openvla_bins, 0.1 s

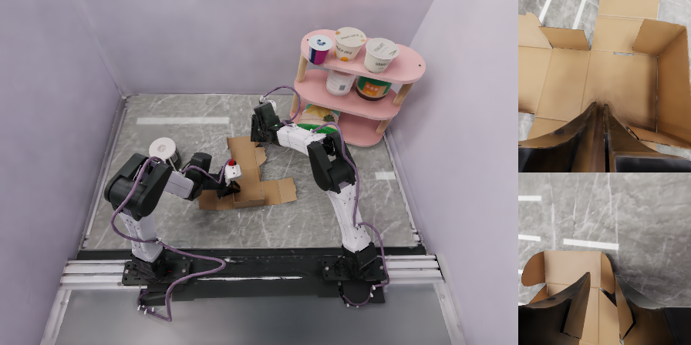R -7 -149 1142, -27 -24 93, 96 0 28, 35. L -77 56 1042, 85 6 53, 23 86 -47, 12. Camera 949, 3 -51 -86

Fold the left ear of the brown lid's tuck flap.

126 128 128 129 134 125 69 128 128 128 128 128 128 38
